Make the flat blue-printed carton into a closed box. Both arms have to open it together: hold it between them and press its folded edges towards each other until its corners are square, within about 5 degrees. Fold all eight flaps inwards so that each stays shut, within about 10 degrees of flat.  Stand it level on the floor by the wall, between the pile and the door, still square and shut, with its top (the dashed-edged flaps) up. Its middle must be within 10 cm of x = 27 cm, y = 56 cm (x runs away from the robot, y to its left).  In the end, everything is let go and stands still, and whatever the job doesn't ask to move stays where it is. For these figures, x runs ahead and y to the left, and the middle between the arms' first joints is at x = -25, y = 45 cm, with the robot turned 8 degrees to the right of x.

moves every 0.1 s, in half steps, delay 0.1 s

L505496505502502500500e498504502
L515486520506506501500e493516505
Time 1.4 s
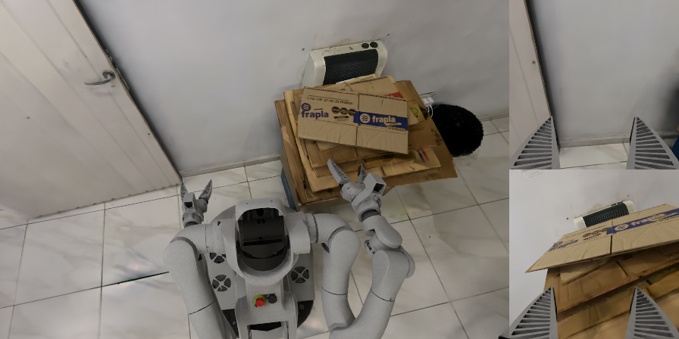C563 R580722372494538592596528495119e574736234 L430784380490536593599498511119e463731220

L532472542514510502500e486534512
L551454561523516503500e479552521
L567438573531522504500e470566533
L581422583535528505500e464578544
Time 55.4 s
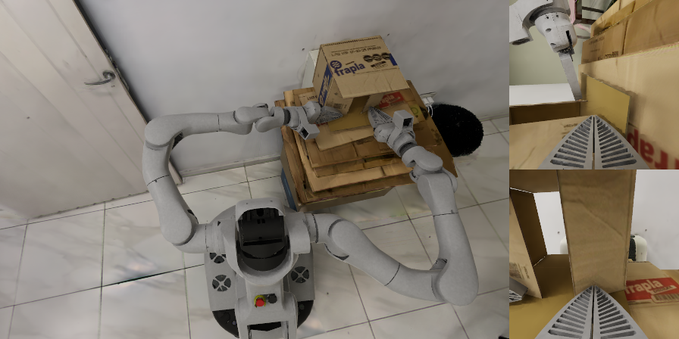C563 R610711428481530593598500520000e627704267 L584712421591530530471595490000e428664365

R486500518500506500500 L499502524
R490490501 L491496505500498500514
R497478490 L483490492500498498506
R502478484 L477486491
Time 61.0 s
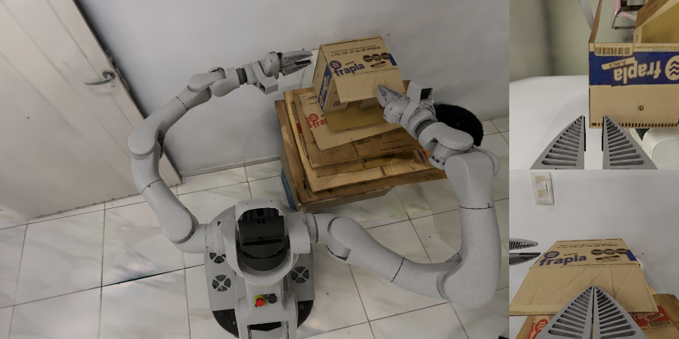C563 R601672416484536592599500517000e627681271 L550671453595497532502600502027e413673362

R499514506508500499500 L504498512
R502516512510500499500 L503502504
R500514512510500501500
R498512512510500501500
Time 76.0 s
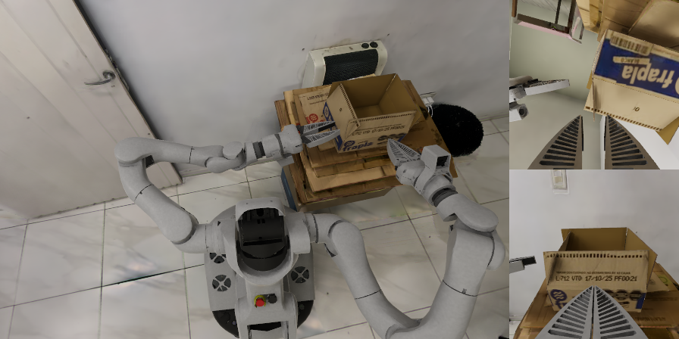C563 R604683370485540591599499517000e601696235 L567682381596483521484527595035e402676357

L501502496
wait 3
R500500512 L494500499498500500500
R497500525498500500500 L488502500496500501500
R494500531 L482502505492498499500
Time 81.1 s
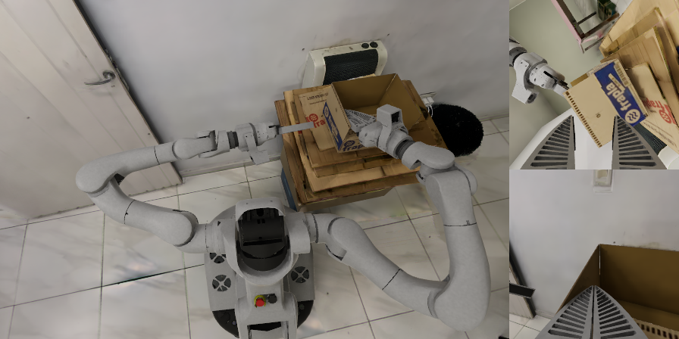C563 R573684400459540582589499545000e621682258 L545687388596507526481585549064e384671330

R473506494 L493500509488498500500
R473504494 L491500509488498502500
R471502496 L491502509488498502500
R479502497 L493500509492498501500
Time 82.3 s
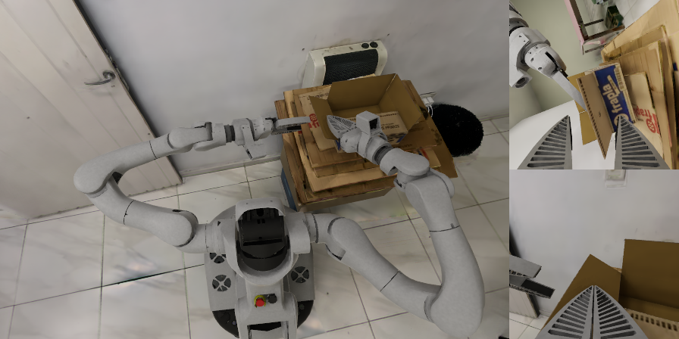C563 R561687397460540582590499544000e619680256 L542688391596513525480594528074e384669329

R517478504 L497500505490500501500
R517480504 L497502507490500501500
R519480503 L495500507492500499500
R518480501 L495502505492500499500
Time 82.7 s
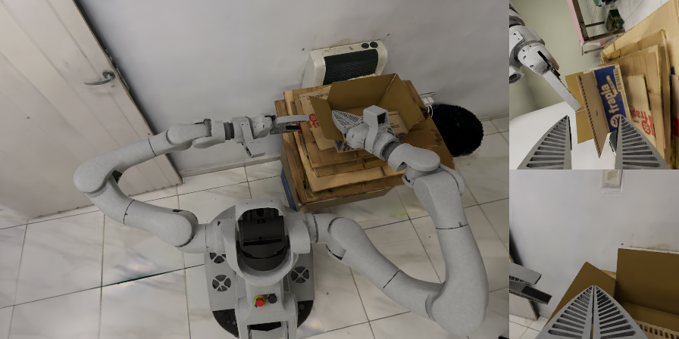C563 R564682398459540582590499544000e619678257 L541688391596516524479595522075e384668329

R512488502 L497502505492498501500
R511492507 L497504507492498501505
R513490508e513502518 L497500507494498501505
R516488510e513502520 L497502507492500501500
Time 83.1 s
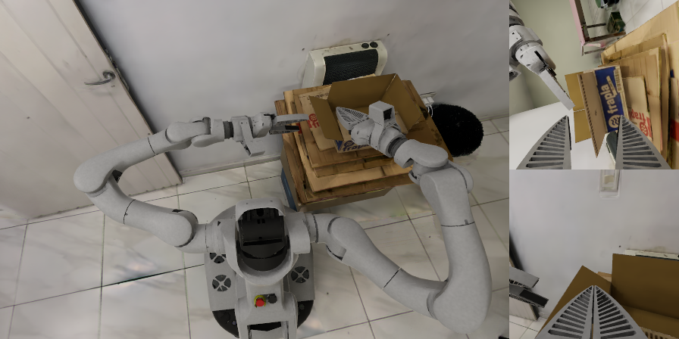C563 R566678398459540582590499544000e620676258 L541688392596517523479596518078e384668329

R514488510 L497502505492500501500
R513490508 L497502505494500501500
R511492507 L496502503494500501500
R509494507 L496502503
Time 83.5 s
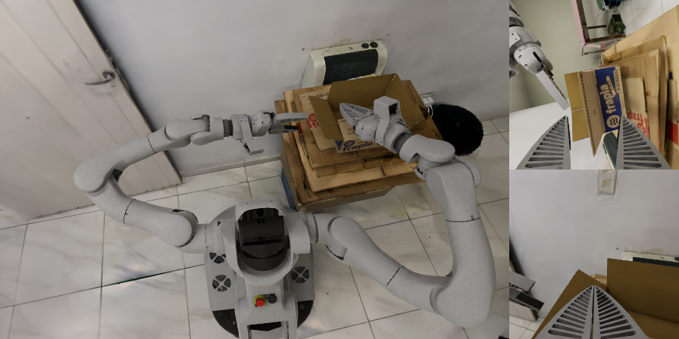C563 R569675400459540582590499544000e621676261 L540688393596518522479597514079e384668330

R509496507e513506518 L499502504496498499500
R509496505e513510520 L499502504494498499500
R509492505 L497500505
R509492505 L497502505
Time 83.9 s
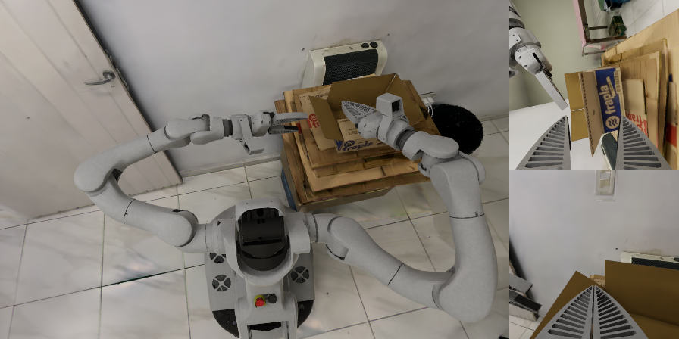C563 R570674401459540582589500545000e623676264 L540689393596518522479597512079e384668330

R509496505 L499502504496500501500
R507498505 L498502502
R507498503e510508515 L498502500496500501500
R507498503e511512519
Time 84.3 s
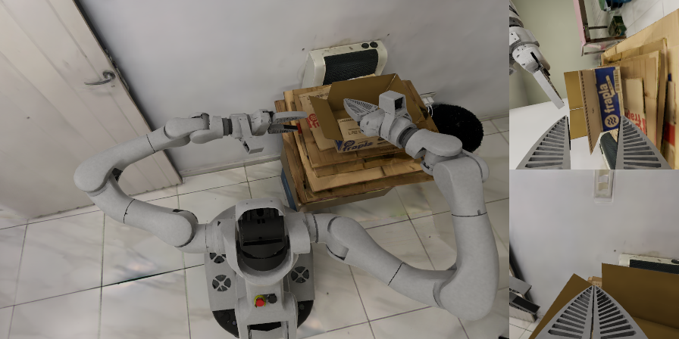C563 R571673402459540582590500545000e623675265 L540689393596519522479597510079e385667330

R507494505
R507494505 L498500502496500501500
R507498503 L497500505490500501505
R504502501 L497502505488500500505
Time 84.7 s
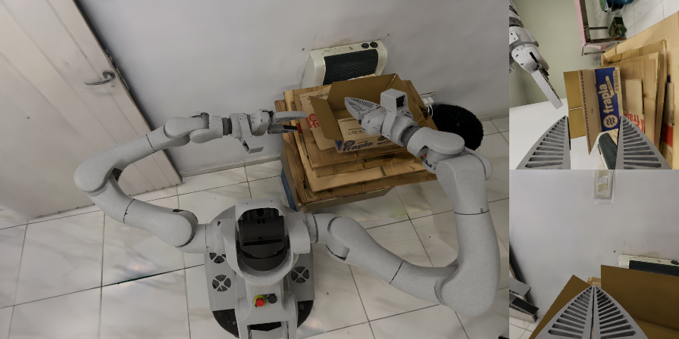C563 R572672403459540582589500545000e625677268 L539689394596520521478597506081e385667330

R504502501e508512511 L497502505488500500500
R504504501e510514513 L495502505486500502500
L497502505488500502500
hold
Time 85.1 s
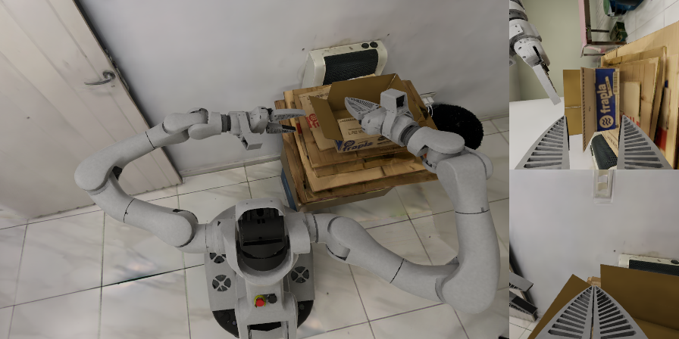C563 R572672403459540582589499545000e626677269 L538689395595522520478598498083e385667330

hold
hold
hold
hold
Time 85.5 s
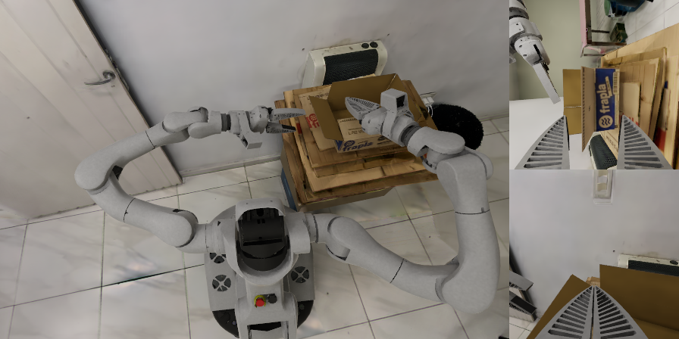C563 R572672403460540582590499545000e626678269 L538689395595522520478597497083e385667331

hold
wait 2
Le493528507
Le486558514
L497516507e487574520
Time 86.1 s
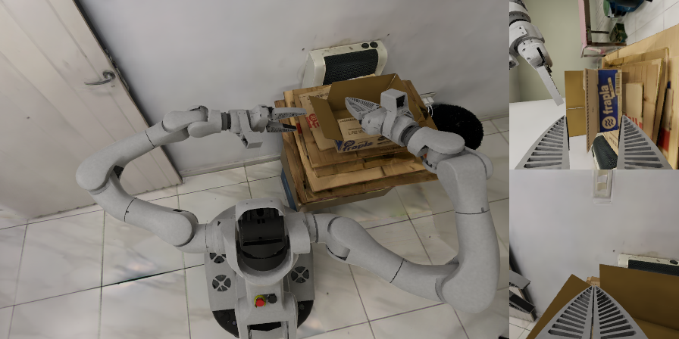C563 R572672403460540582590499544000e626678269 L539687394596522519478597499083e385671332

L497516505e489578522
L497522505e493584523
L495526507494498503500e495590525
L493526507494498501500e499596524
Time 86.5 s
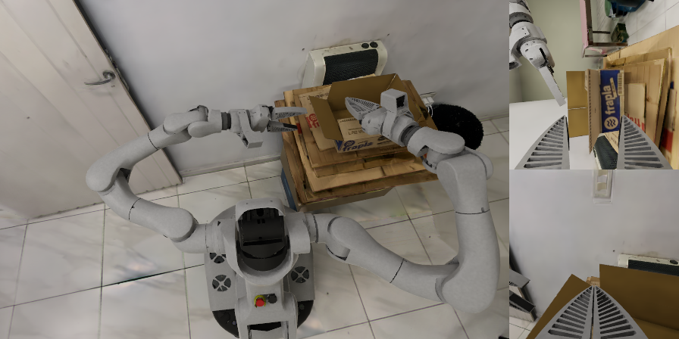C563 R572672403460540582590499544000e626678269 L539687394596522519478598499083e383681335

L491512507e501602524
L491502507e508612527
L491500507e514620530
L491502507e521620531
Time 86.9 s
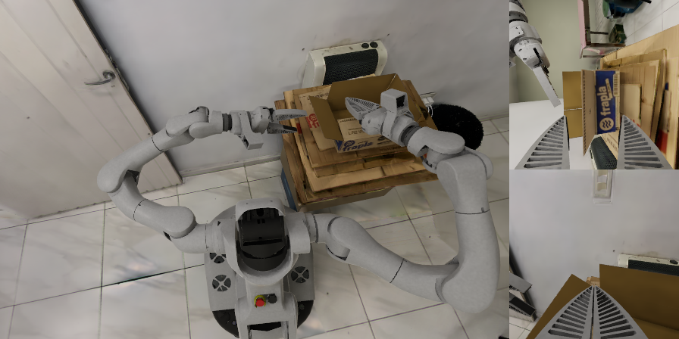C563 R572672403460540582590499544000e626678269 L540689394595523519477597499083e385694340

L491500507e524608527
L489492510e525596523
L484486512499494496500
L480482517499494496500
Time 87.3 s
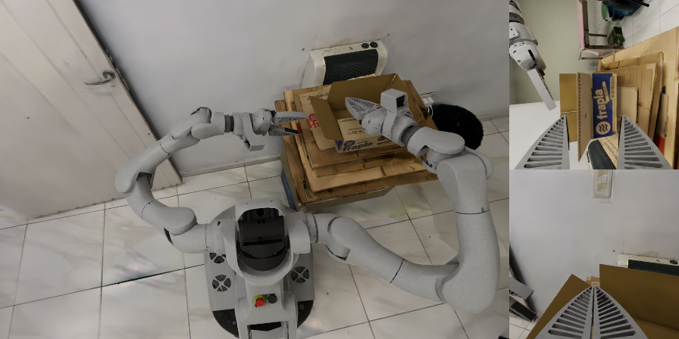C563 R572672403460540582590499544000e626678269 L541691393596524517477597497083e388706345

L484488512
L489490508
L493492505
L495496505
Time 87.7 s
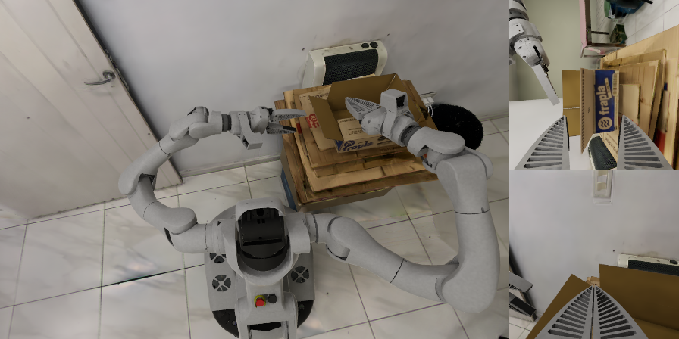C563 R572672403460540582590499544000e626678269 L539690394596523519478597497083e388710344

L496496503
hold
R505494507502502502500 L511502505500500500495
R512490514502504502500 L521504507500500500495
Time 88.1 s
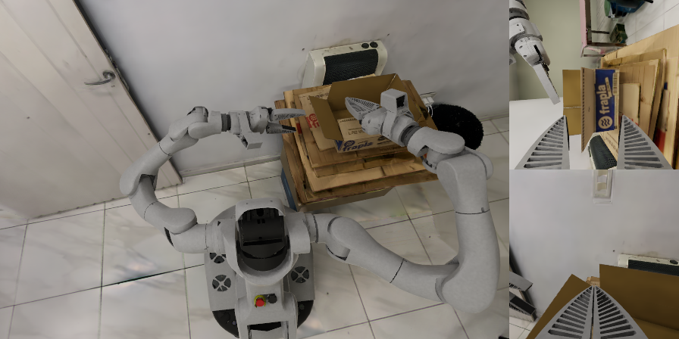C563 R572672403460540582590499544000e626678269 L539690395595523519478597497082e389711345

R512484516502506502500 L527504506
R510486517502506502500 L527502506
R506490511e506502513 L521498505
R506490513502504502500e506504515 L521496505502500498494
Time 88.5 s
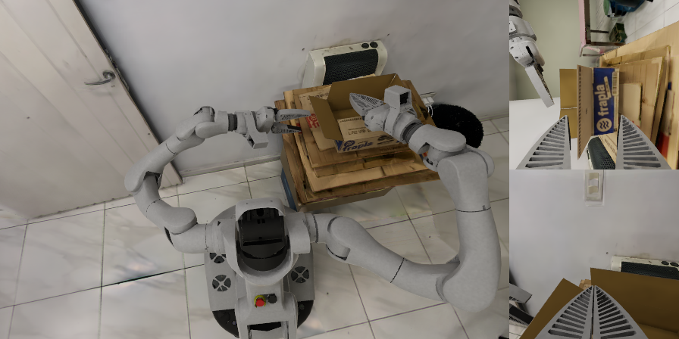C563 R576670406463539585592499540000e626677270 L544692396595523519477597496078e392712349

R506488513502506502500 L525498507502500498494
R506486513502506502500 L527500506
R508486517502506502500 L529500506
R506488513e507504517 L521498503
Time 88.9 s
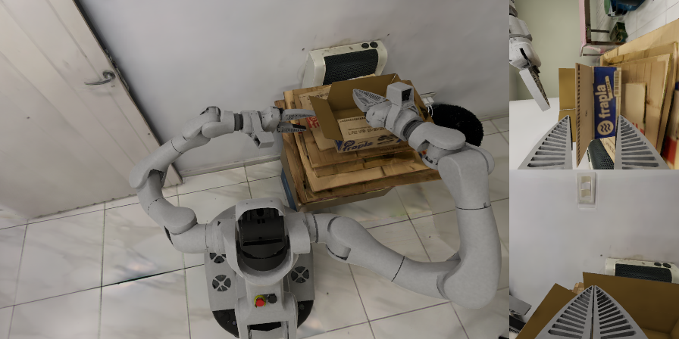C563 R579669409467538587593499536000e627677272 L549693398595523519478597497072e395712352

R506490513502504502500e509508519 L521498503
R506492515502504502500 L525500507
R508492517502504502500 L529500506
R511492519502506502500 L529498504
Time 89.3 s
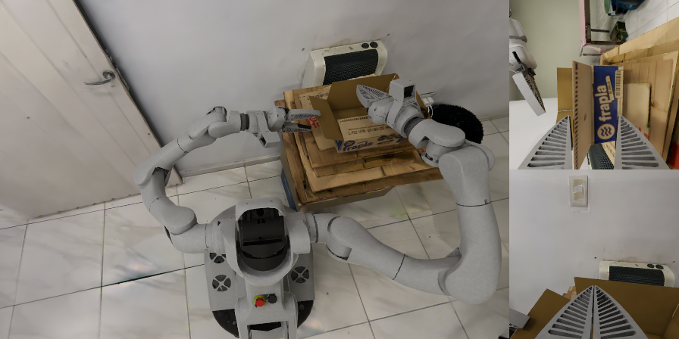C563 R582667412471536588595498532000e628677274 L553694399595523519478597497072e399713355

R511494521502508502500 L529498504
R509494519502506502500e508510517 L529500504
R509494519502506502500e509514523 L529500504
R507492517503504504500 L529500504
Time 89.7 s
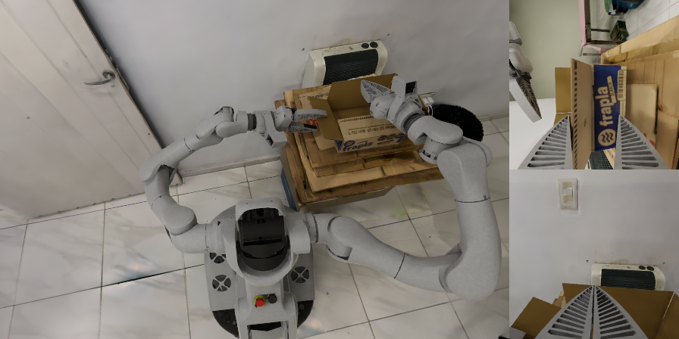C563 R586666417476535591597498526000e628677276 L559696400595523519478597497072e402713358

R509496519503506504500 L517498504501502496494
R513498522505508503500 L506496501503502492494
R511502521502506502500 L500502498503500490488
R511498521502506502500e509514523 L499504496501500490488
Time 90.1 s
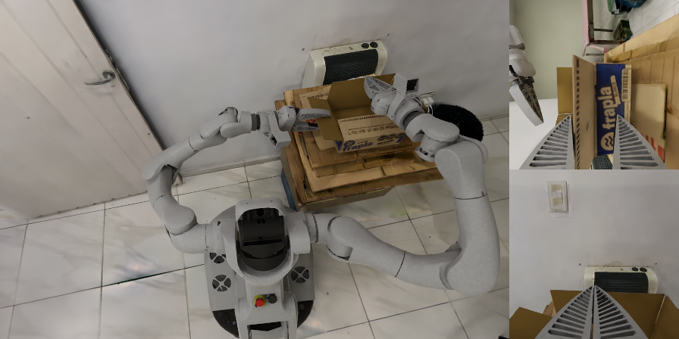C563 R589666421481533593598499521000e629679279 L562696401596519519481598498063e404715359

R513500522502508502500e510518527 L499504496501502490488
R509500521502506502500 L498504498503502492488
R509500519504506501500 L498504498503500492488
R501504520 L498502498503500490488
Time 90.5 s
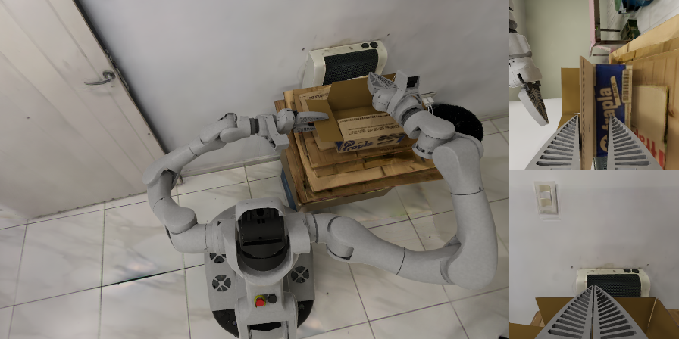C563 R593666425486531594599499515000e630681282 L562696401597512519488599499042e403720357

R495504519 L499504496503502490488
R495506519e509516533 L499506496501502490488
R495508519e509520535 L500506498501500492488
R490504516 L498506498501500494488
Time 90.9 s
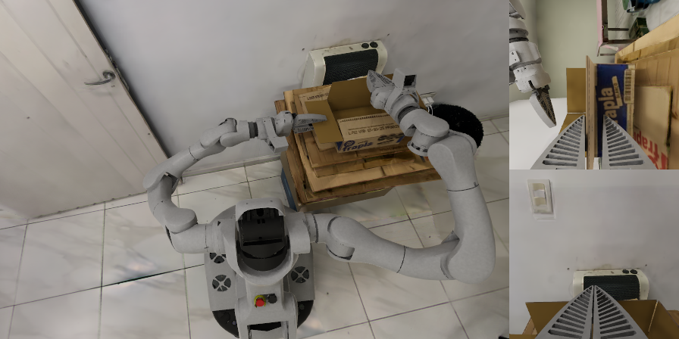C563 R593667429488530595599499513000e631682285 L562697401598505519495600501022e403724355

R494506513 L499504496501502494489
R496504513 L499504496501502494494
R496502513e503512524 L500504498501500494500
R497504510e504514526 L500504498501500494500
